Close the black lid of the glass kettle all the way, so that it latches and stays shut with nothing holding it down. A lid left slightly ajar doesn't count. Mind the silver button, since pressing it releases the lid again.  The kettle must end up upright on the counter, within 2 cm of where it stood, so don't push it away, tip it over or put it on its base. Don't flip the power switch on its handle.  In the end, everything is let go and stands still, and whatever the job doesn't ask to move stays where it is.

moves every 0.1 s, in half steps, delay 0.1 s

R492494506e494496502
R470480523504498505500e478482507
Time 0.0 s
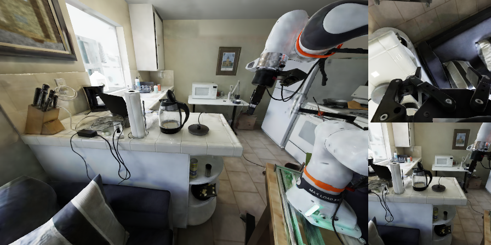C525 R566545362474595485454474415088e687493313

R435460549508496511500e449464516
R393436584513492518500e416444528
R357420616517490522500e380426543
R324414645519488526500e346418558
R301416671523486528500e318418575
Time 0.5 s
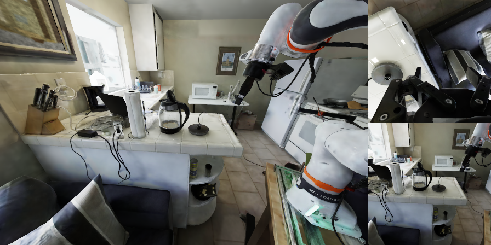C525 R552536373464593492459477412088e679488316

R348444630518490517500e353440561
R339450642519488516500e345452574
R328450657523488520500e341466585
R315448683529488526500e331478598
R316460694531488524500e325492607
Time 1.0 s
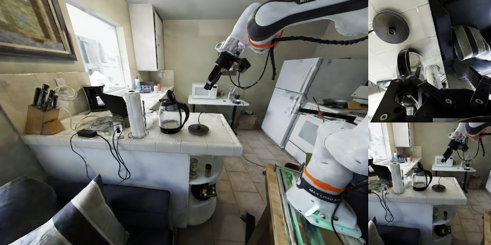C525 R523525400451587504467485407088e654478328

R331476691530490523500e335508610
R352488672526490518500e354518602
R380492640522492516500e385524587
R415488597514494512500e420522563
R447482555509494508500e453514538
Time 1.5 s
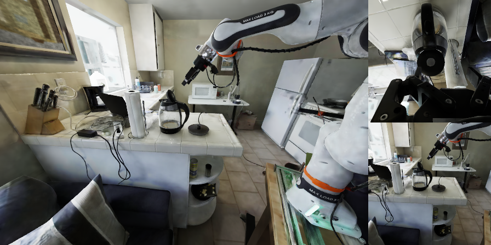C525 R498524431441579516471498404088e630478344

R469478526505496506500
R483474510503496508500
R488478504502496506500
R492482503502496506500
R492486503
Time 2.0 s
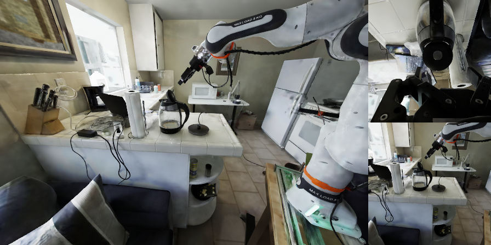C525 R494523436439578517472499404088e625480348

R495490504
R495494504
R497498502
hold
hold
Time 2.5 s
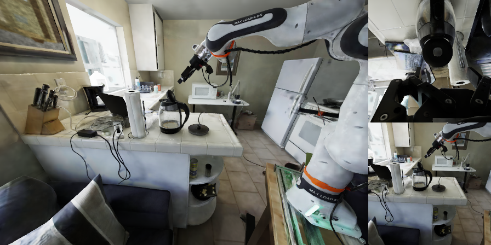C525 R493522436438576517474500404088e624480348

hold
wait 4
R482520506499500498460
R463540511499500498460
R443554518500500500460
R431562522500502500460
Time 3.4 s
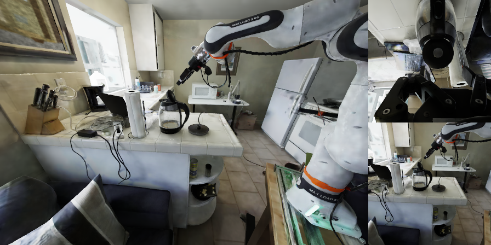C525 R491524437438577516474500403069e622481350

R421558522500502500460
R417552520500500500460
R414544519500502500460
R418538517500502500467
R434528515502502499478
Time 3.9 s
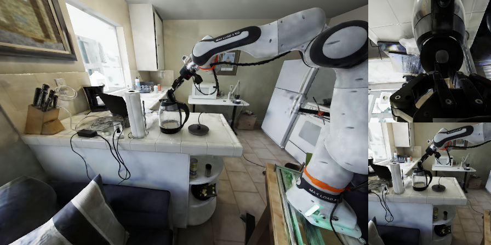C525 R478536440438576516475499403017e612486357

R448528511502504499488
R460528510
R470528507
R475526504
R482518503
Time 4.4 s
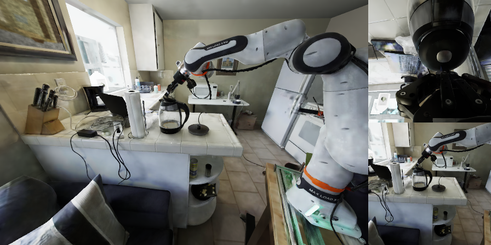C525 R470542442437576515475499403000e605490361

R487516500
R490514500
R493516498
R493518498
R493520498
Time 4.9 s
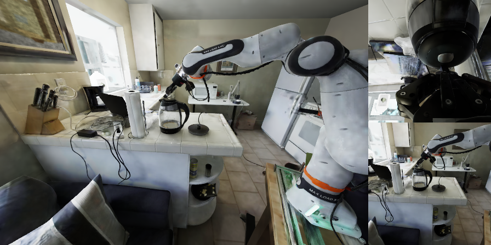C525 R468545443437576516475499403000e603492362

R495518496
R496512495
R498510494
R501510494
R501510494
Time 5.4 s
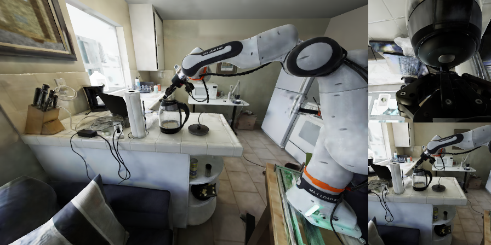C525 R467546443437576516474499403000e603493362

R501510494
R501510494
R501510494
R502510496
R504510499
R506510501
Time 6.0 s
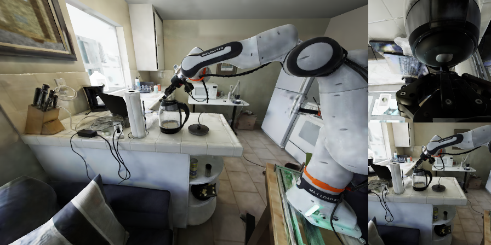C525 R466546443437576517473500404000e602493362

R506510501
R506510501
R506508501
R520478497499500498540
R534448495499500498540
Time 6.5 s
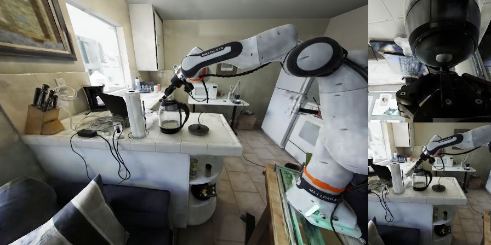C525 R466546443437576518473500404001e603492362

R560414490499500498540
R582380483499498498540
R601360474499498498540
R585390473499498498540
R590398470499498498540
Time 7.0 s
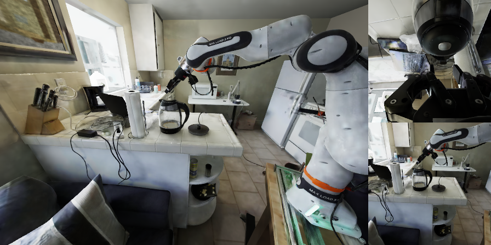C525 R474533443438576518473500404047e608488359

R566436475499498498536
R547460479499498498526
R531476484499498498516
R520484487499498498506
R517482490
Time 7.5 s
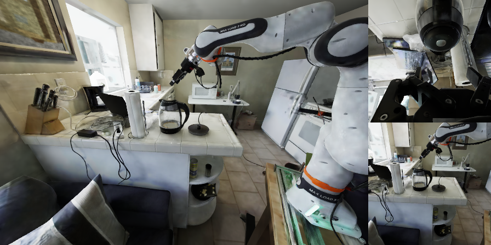C525 R481525441438576518472500404088e615484355

R516478491
R516478491
R512482493
R508490494
R502498496
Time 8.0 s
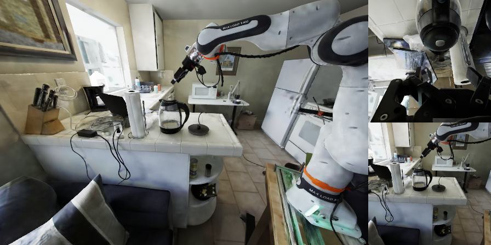C525 R484523440438577517473500404088e616483354

R496504498
R496506501
R497504502
R496500505
R496500505
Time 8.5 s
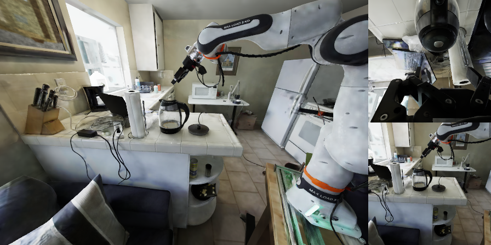C525 R484523439439577517473500404088e617483353

R495498504
R495498504
R495498504
R495498504
R495498504
R495498504
R495498504
R495498504
R495498504
R495500504
R495500504
R497500502
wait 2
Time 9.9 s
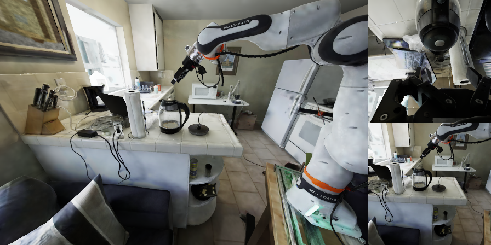C525 R484523440438577517473500404088e617483354

done
